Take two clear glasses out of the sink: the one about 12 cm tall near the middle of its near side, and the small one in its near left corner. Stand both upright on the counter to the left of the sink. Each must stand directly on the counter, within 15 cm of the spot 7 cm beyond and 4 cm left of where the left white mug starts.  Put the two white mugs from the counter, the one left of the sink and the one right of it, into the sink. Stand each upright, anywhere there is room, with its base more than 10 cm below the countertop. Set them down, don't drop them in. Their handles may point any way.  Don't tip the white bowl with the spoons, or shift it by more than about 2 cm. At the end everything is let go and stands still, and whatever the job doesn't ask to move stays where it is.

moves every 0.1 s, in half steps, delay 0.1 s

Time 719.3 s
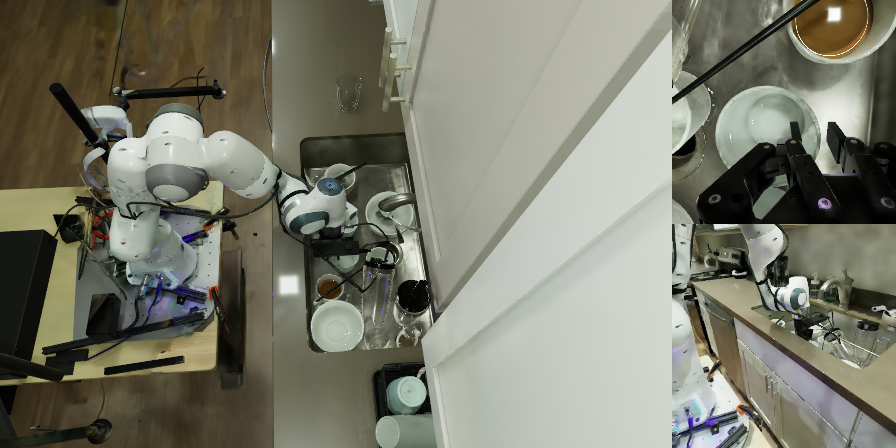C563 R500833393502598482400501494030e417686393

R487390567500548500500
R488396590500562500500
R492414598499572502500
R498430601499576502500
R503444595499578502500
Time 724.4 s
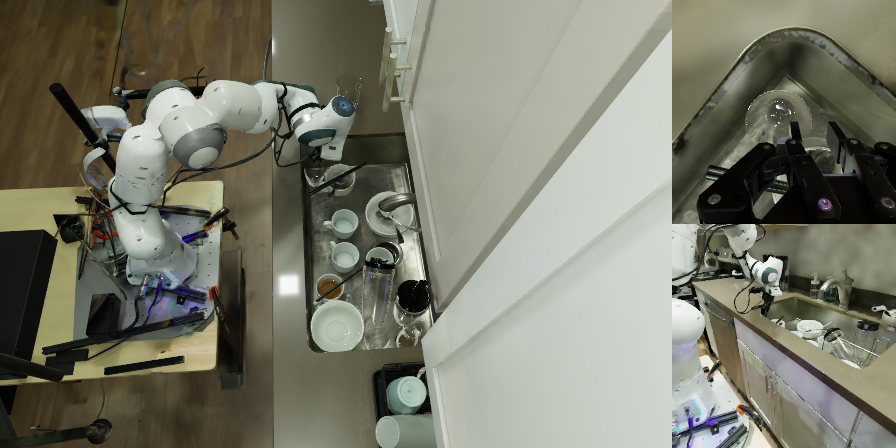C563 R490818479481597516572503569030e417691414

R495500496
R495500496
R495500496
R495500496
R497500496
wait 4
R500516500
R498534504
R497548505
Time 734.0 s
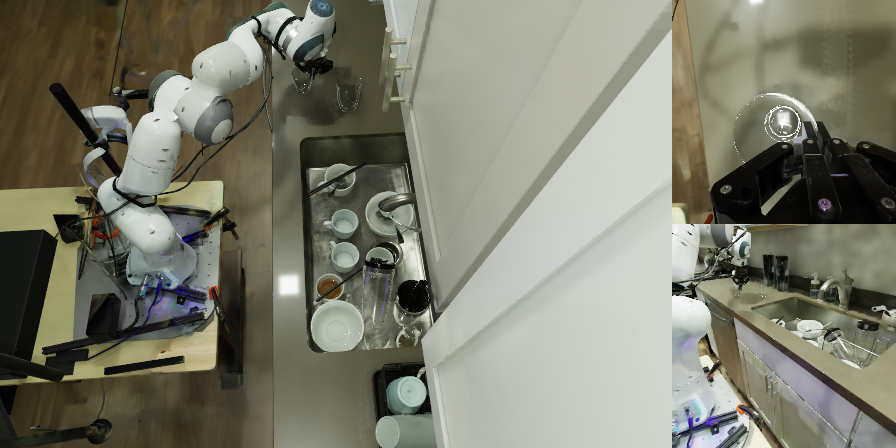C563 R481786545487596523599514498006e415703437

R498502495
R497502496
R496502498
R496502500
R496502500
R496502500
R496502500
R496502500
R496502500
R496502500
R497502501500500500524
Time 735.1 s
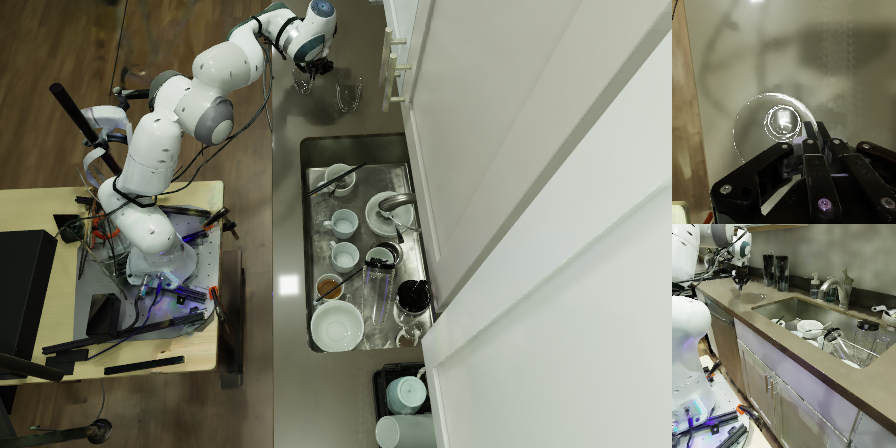C563 R482786544487597522599514498006e415703436

R497502501500500500524
R497502501500500500523
R499490506503500499513
R501478507
R500474509
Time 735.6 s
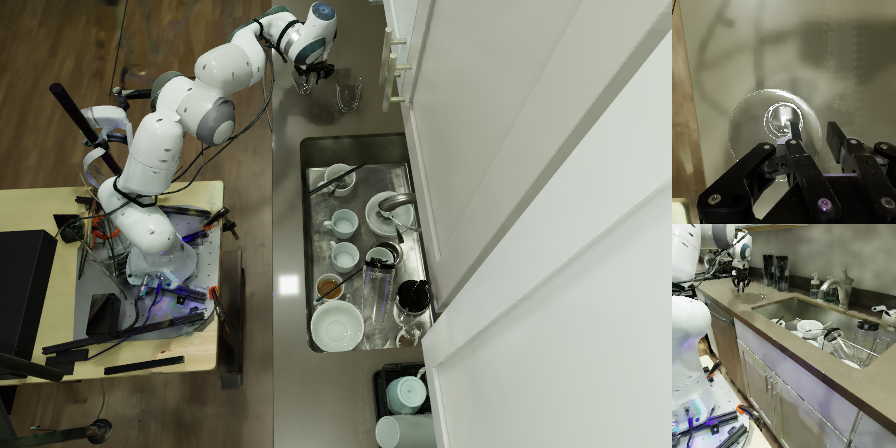C563 R481789543486597520599515498030e416704437

R501476507
R498482504
R497490501
R496496500
R496502500
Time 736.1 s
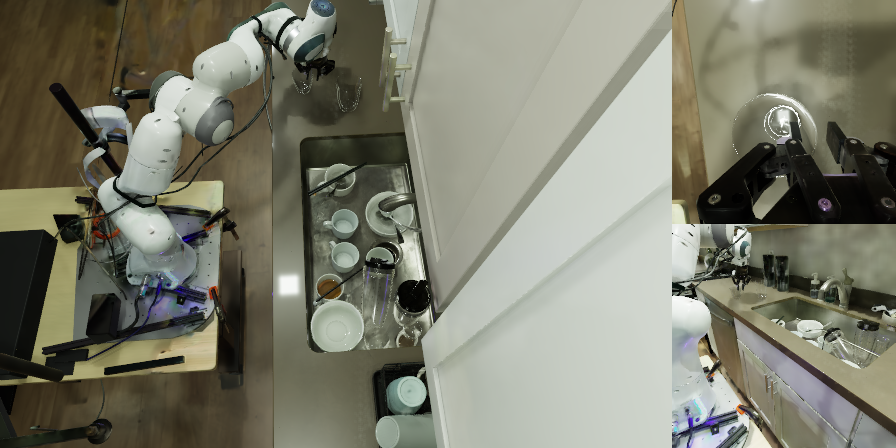C563 R482786544487597522599514499030e415703437

R496504500
R498486499
R500464500
R501428494
R503396490
R499388479499502502540
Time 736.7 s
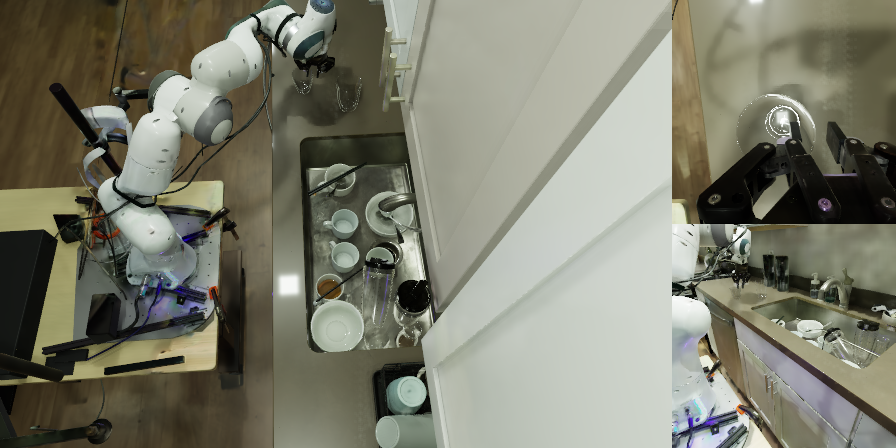C563 R482781544488597523599513499030e415702436

R497394470499502502540
R494418466498504504540
R494440466496504503540
R494462471496504505536
R495474473496504505526
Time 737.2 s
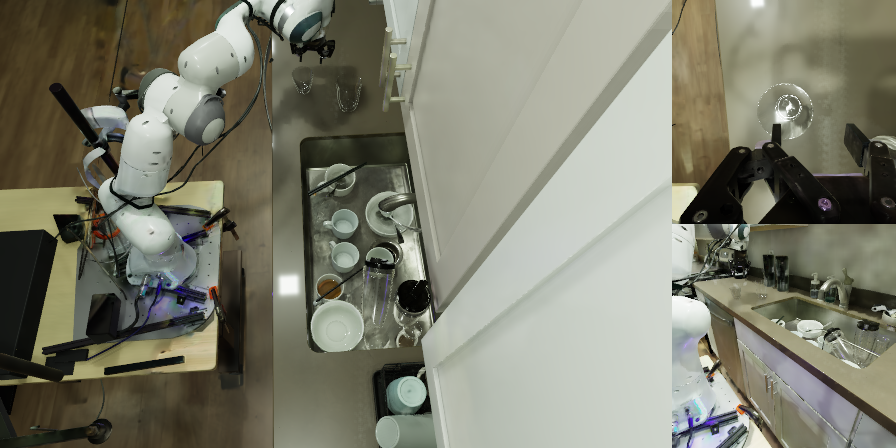C563 R481764541488597523599512500066e412697432

R497488479496504505517
R497494483498504504507
R498498486
R497500488
R497500488
R497500488
R499500488
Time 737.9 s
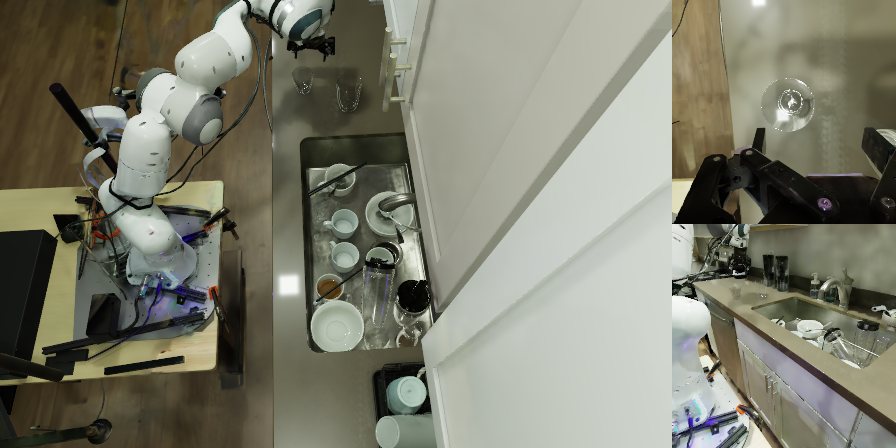C563 R481761539488597523599513500088e411695431

R498498490
R498498495
hold
hold
hold
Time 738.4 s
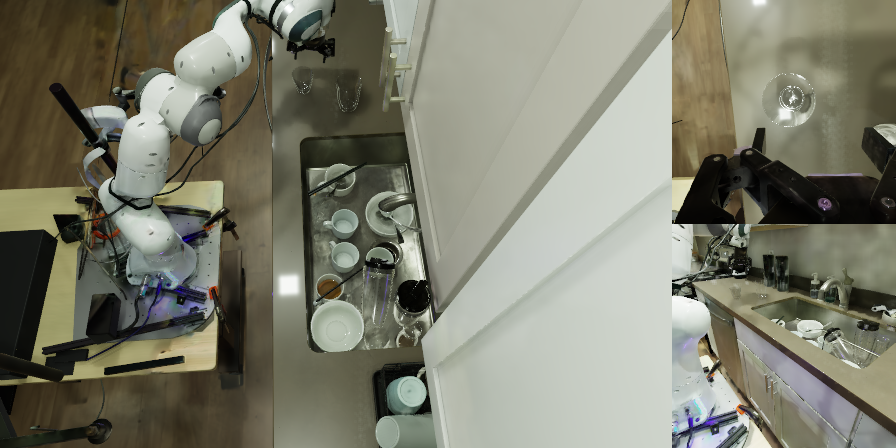C563 R480761538487597523599514498088e411695430

hold
hold
hold
hold
hold
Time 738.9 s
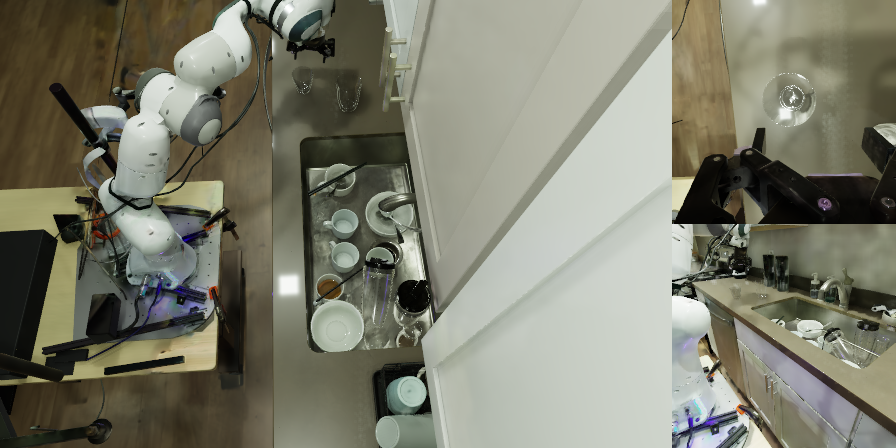C563 R480761537487597523599514498088e411695430

hold
hold
hold
hold
hold
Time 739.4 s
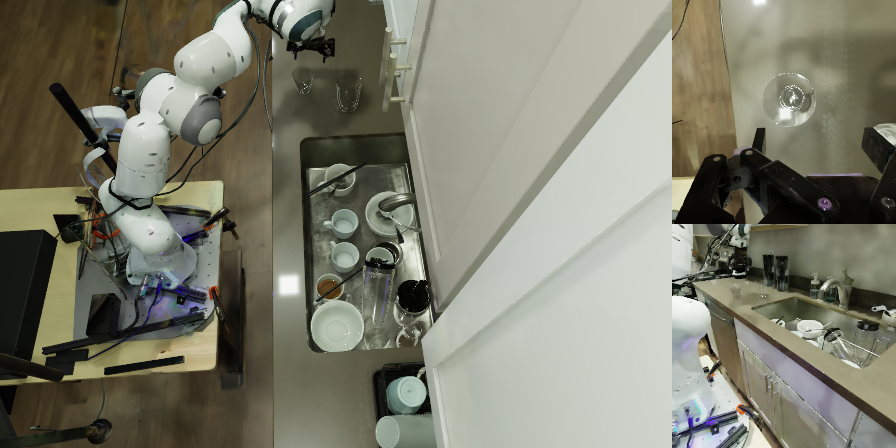C563 R480761537487597523599514498088e411695430

hold
hold
hold
hold
hold
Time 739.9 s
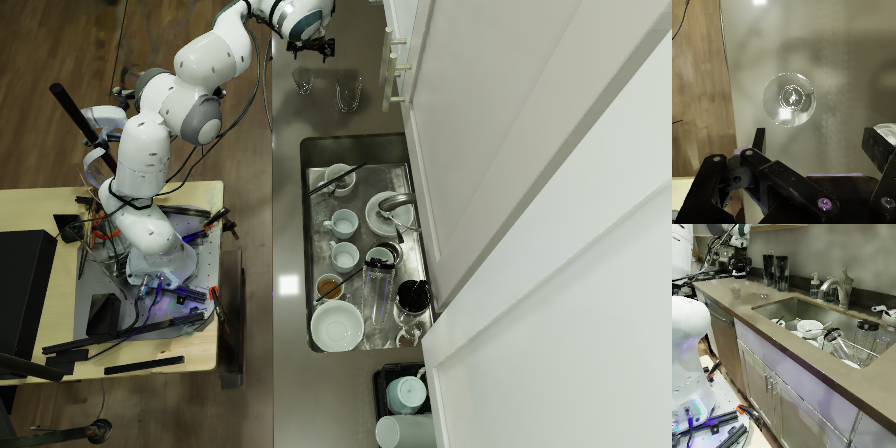C563 R480761537487597523599514498088e411695430

done
